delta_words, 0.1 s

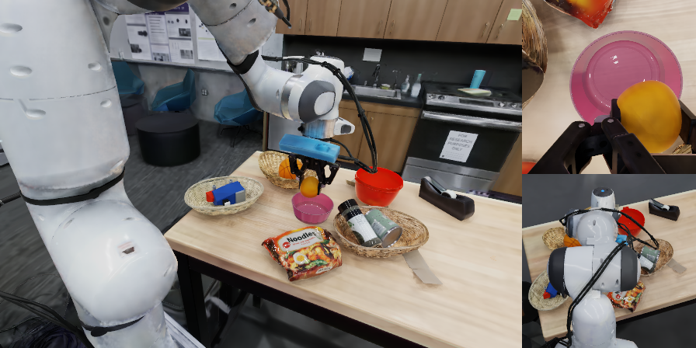R 146 410 647, -1 100 0, -87 -1 50, 51. Camera 497, 1 49 87, 100 -2 0

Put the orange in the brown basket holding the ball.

R left 15 up 52 away 44 ccw 8 close 40
